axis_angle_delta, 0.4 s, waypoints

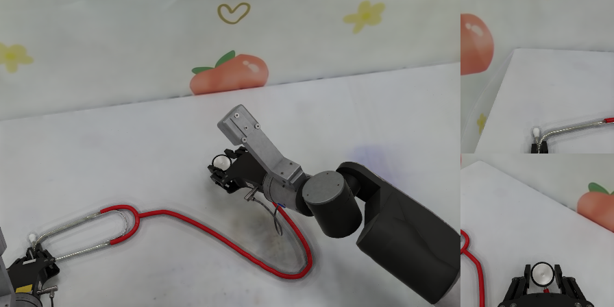R 504 33 63, 62 48 -62, 61 -79 -1, 35. L 412 376 13, 78 9 -61, 12 -99 0, 7. Camera 131 82 827, 45 -7 -89, -16 -99 0

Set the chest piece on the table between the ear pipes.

right position: -5.1 11.6 0.1; rotation: -0.01 -0.01 1.00 27.0; gripper: 0.0
left position: 0.0 0.0 0.0; rotation: 0.33 -0.94 0.12 0.1; gripper: 0.0
